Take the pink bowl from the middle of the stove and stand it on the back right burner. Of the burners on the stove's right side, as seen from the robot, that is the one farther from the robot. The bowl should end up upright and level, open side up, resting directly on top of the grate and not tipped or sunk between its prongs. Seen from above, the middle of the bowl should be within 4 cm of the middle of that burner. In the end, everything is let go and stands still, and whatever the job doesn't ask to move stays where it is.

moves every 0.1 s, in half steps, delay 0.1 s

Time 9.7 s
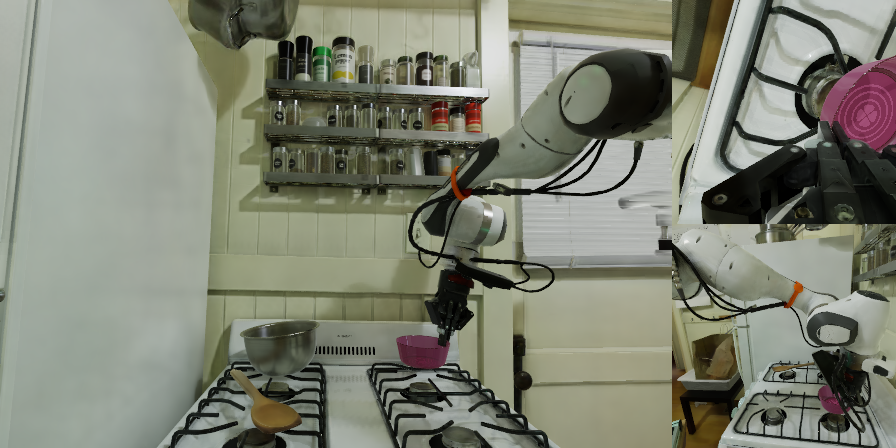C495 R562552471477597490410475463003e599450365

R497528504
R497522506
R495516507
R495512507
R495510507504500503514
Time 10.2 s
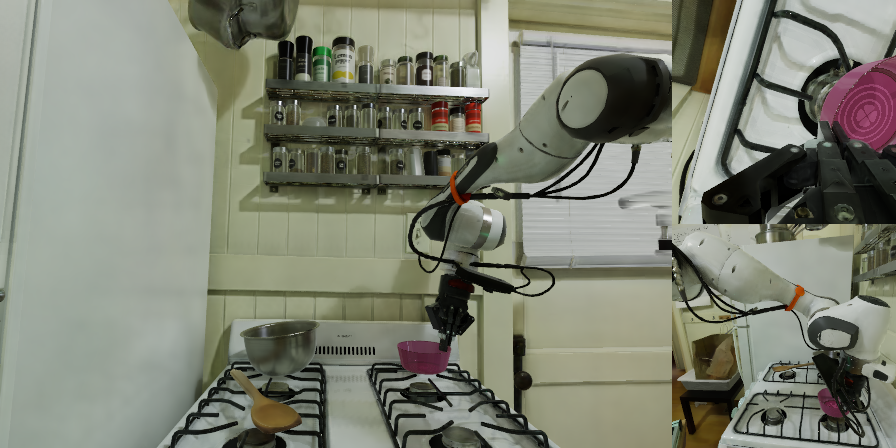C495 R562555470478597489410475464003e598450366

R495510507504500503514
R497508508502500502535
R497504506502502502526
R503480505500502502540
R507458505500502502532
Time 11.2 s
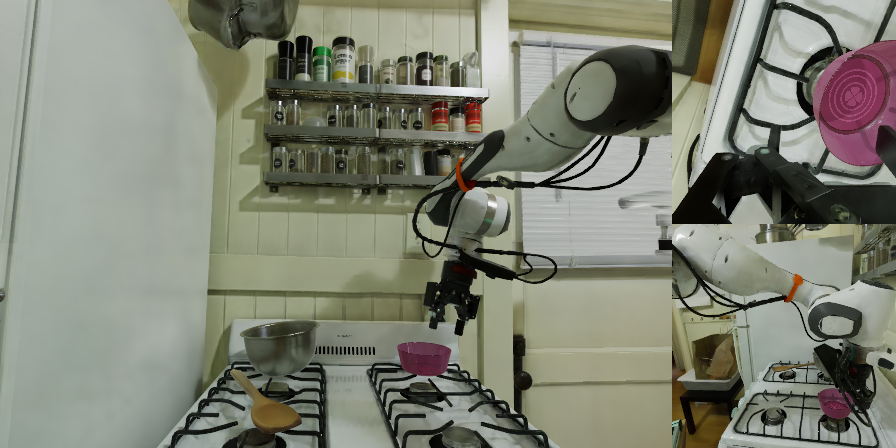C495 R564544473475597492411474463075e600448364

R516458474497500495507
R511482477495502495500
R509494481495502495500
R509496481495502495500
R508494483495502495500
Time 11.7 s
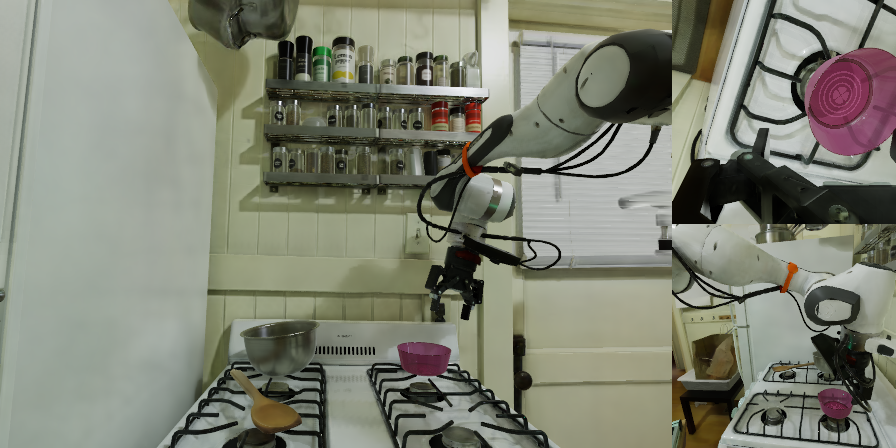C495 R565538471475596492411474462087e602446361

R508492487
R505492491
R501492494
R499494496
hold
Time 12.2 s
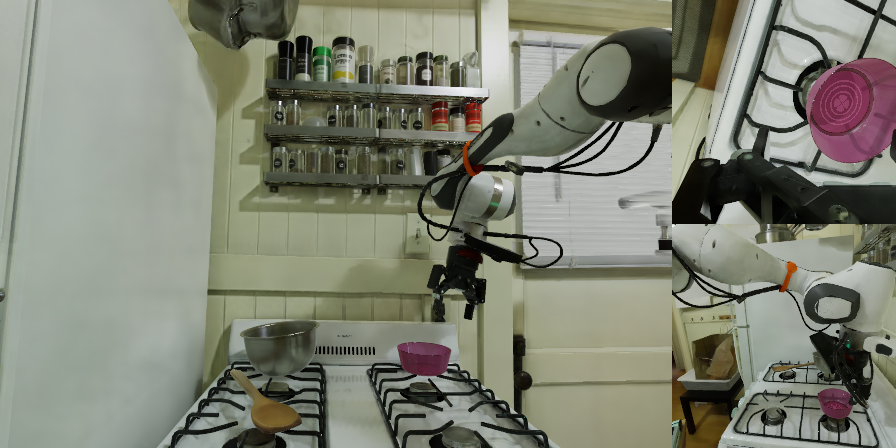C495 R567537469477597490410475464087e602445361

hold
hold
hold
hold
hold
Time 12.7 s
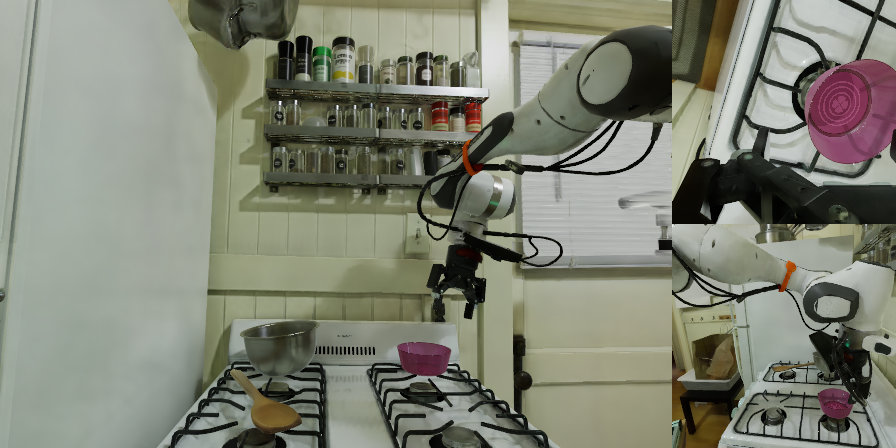C495 R566537469477597490410475464087e602445360

hold
hold
hold
hold
hold
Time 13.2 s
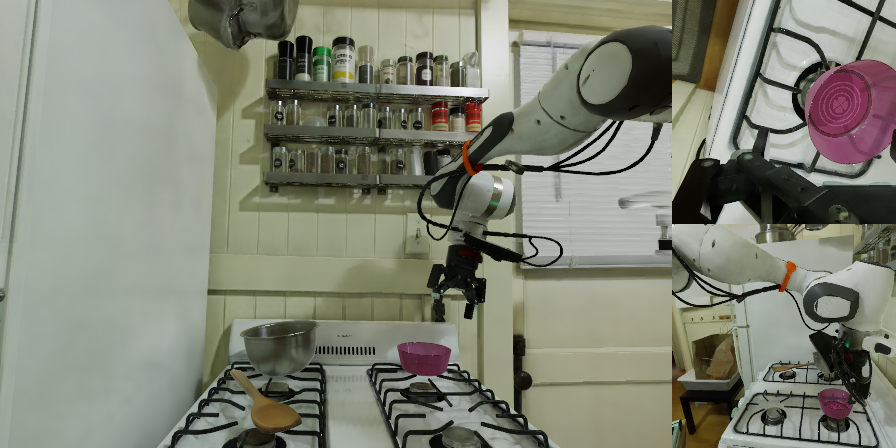C495 R566537469477597490410475464087e602445360

hold
hold
hold
hold
hold
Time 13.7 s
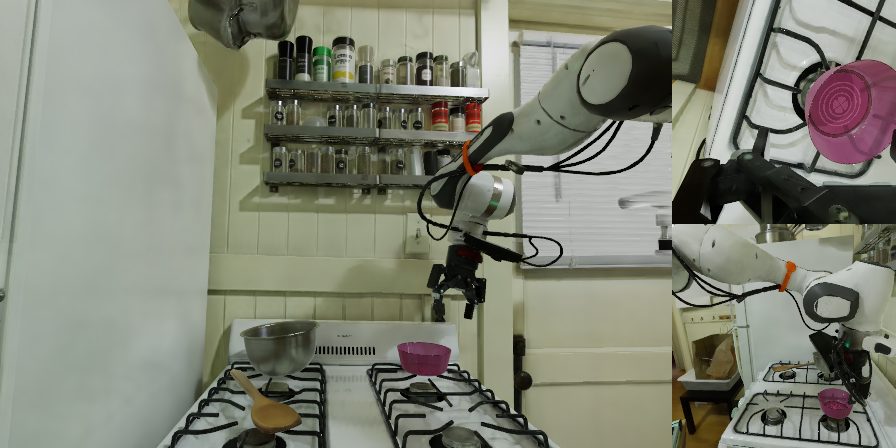C495 R566537469477597490410475464087e602445360

done
